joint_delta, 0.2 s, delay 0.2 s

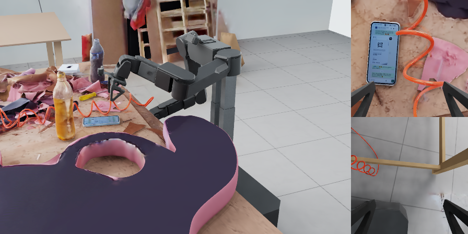R joints 16 8 1 -92 -1 1 43, 418 -254 -361, 55 -6 -83, 7 -99 12, 99. L joints 88 -24 -77 86 75 46 -81, 692 94 105, 43 -11 -90, -24 -97 1, 99. Torso joints 80. Base. Camera 1291 1913 892, -41 -80 -43, -89 46 0

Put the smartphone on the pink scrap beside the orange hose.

L501539482204552204536500 B500500501
